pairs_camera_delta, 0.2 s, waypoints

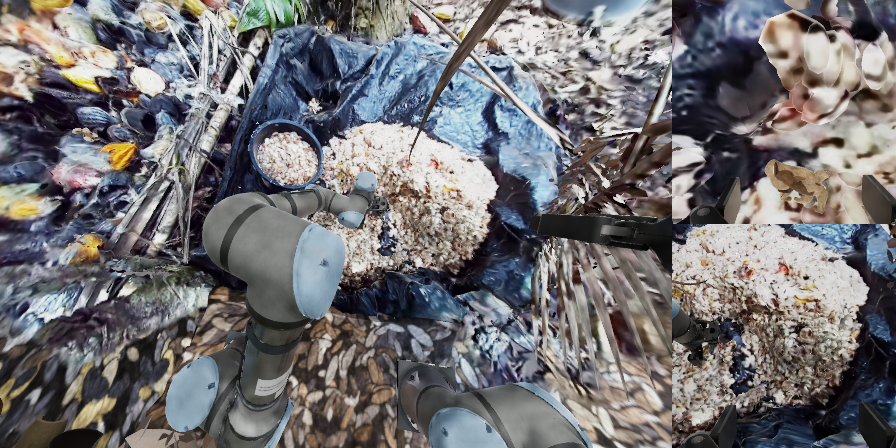R 343 2 282, 13 -10 99, 99 11 -12, 88. L 121 -26 916, 6 38 92, -14 92 -37, 88. Camera 807, -7 -38 -92

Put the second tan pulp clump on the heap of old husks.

L: position x=+1 y=+1 z=+6 rotation rx=+0.1 ry=+0.1 rz=+0.1 grip=-4
